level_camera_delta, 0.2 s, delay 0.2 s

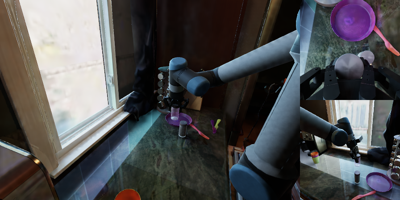R 148 377 726, 9 94 32, 96 0 -27, 39. Camera 551, 1 40 92, 100 -1 0

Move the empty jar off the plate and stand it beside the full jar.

R500492489501500500461
